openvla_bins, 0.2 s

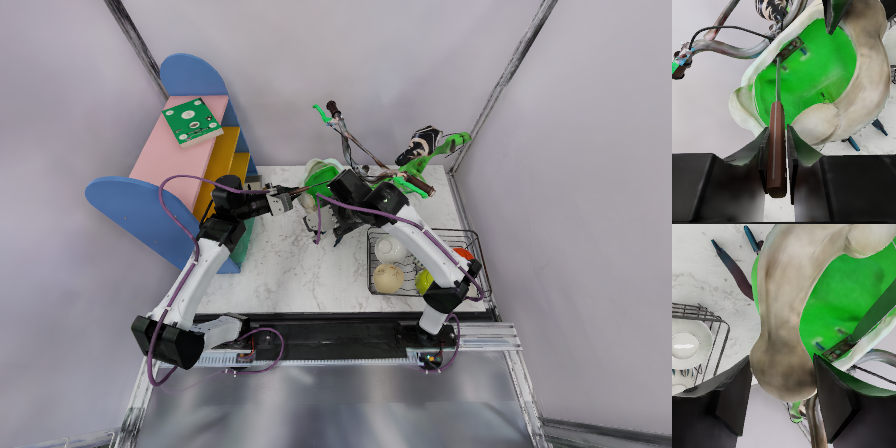R 32 -44 771, -33 3 94, -39 -91 -11, 56. L -114 -93 756, 87 -34 35, 29 94 19, 13. Camera 960, 0 -52 -85

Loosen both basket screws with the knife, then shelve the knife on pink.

128 128 128 128 128 128 46 128 128 127 103 139 113 0
